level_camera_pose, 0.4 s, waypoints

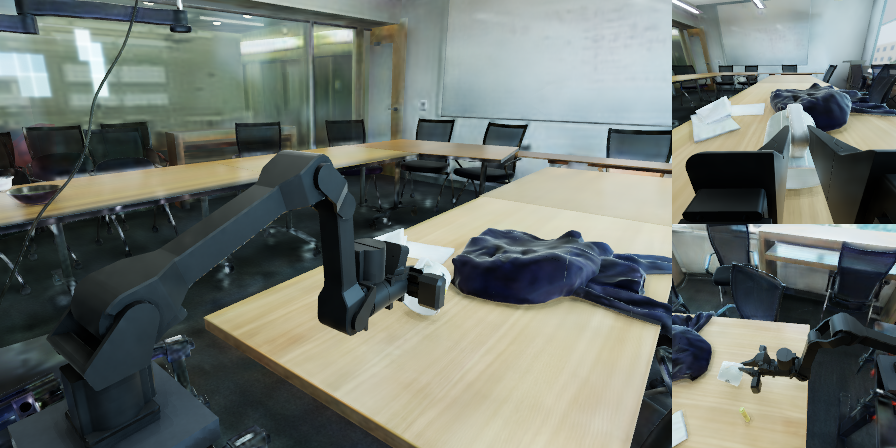R 161 346 788, 63 3 78, 78 -1 -63, 13. Camera 472, 0 30 95, 100 0 0
R540587447563503578578499437013

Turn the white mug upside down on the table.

R540587447563502578578500437000
